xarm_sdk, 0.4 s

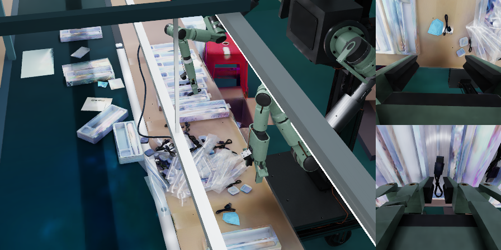R 478 -363 54, -22 1 -98, -7 -100 0, 17. L 501 446 200, 1 -1 -100, 1 -100 1, 75. Base. Head -15 54. Camera 1072 1571 1363, -22 -77 -61, -96 28 0
right.set_servo_cartesian([477.7, -362.7, 53.6, 179.9, 12.5, -4.2])
right.set_gripper_position(189)
left.set_servo_cartesian([501.2, 445.7, 199.5, 179.3, -0.8, 0.4])
left.set_gripper_position(850)
base.move(0.0, 0.0, 0.0)
head.move(-14.9, 53.9)

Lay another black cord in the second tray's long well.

right.set_servo_cartesian([476.5, -363.1, 51.6, 179.9, 12.5, -4.2])
right.set_gripper_position(558)
left.set_servo_cartesian([501.2, 445.7, 199.5, 179.3, -0.8, 0.3])
